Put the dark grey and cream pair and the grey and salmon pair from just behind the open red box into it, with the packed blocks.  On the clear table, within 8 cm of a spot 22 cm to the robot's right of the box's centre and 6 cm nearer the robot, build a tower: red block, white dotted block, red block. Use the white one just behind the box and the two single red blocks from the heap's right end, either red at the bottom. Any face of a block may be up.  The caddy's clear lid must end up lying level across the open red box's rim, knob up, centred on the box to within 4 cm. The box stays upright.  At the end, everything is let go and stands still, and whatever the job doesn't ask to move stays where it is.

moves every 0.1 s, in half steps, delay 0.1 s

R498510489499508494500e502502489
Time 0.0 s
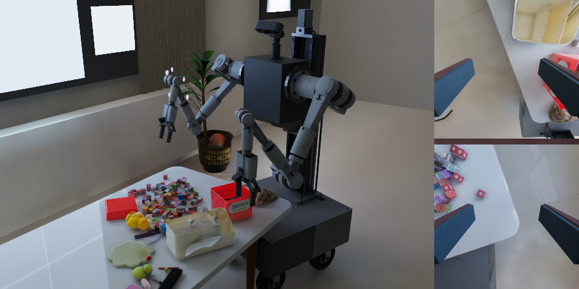C521 R436695768478596482446503584078e475691820 L531694595499600500447499585078e579681621

R494538462499528483500e511506459
R493570431503546471500e519508424
R503592408508554467500e527508402
R517596406516554469500e530504400
R526584421518544476500e529498413
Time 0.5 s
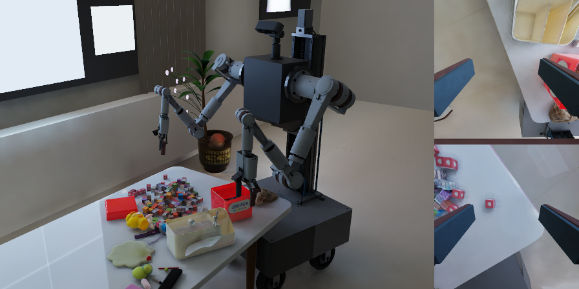C521 R434710755492599492481507598078e479693808 L531694595499600500447499585078e579681621

R523554448513524487500e520498444
R514522478506508494500e510500478
R506504494
hold
hold
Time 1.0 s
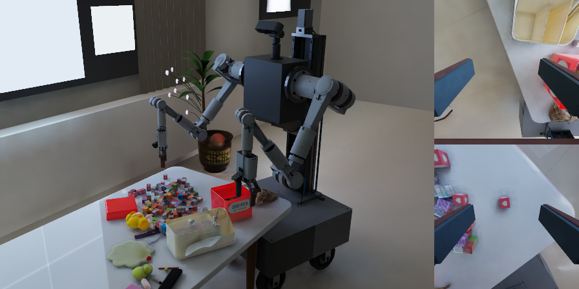C521 R437719746500600500497500600078e483693797 L531694595499600500447499585078e579681621

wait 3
R503512499500496500460
R503524499500490500460
R503528499500488500470
R504530501500490500489
R504518501
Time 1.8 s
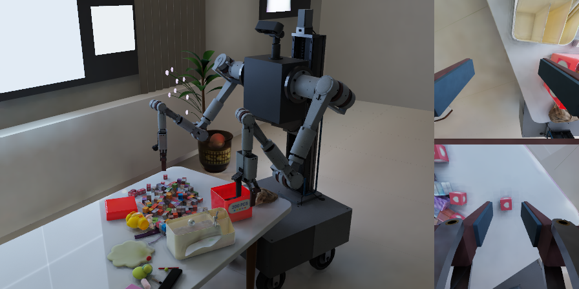C521 R437723745499600499491501600038e484693798 L531694595499600500447499585078e579681621

R503518502500496500500
R502524501500494500500
R503530502501494498500
R503528499500494500500
R503524499
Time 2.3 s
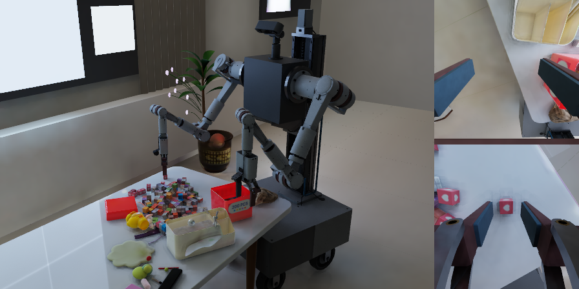C521 R438729745499600499486501599038e486695801 L531694595499600500447499585078e579681621

R502522501
R502516501
R502512501
R500506500500500500479
R499502502501500498479
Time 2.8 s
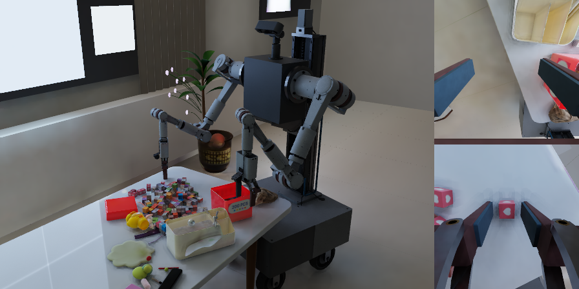C521 R438733745499600499485501599031e488696802 L531694595499600500447499585078e579681621

R500500500500500500486
hold
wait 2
R500476500
R499452502
R498428499
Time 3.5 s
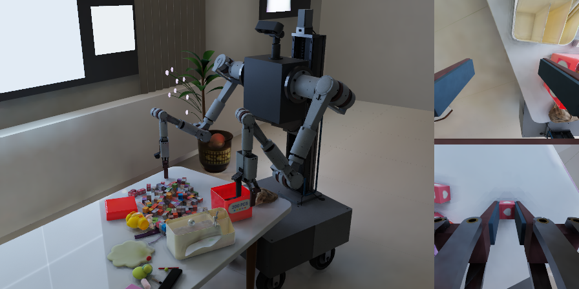C521 R439730745500600500485500599019e486695801 L531694595499600500447499585078e579681621

R499414497
R517418482499492502500
R535430473500484500500
R539452473500484500500
R534466474499488502500
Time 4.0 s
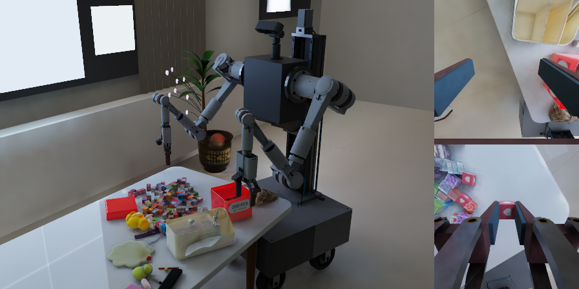C521 R444711742500600500478500597019e480691794 L531694595499600500447499585078e579681621

R522482486499494502500
R506494494
hold
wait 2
R508504488500496500500e501500498
R533512457501490503500e507500490
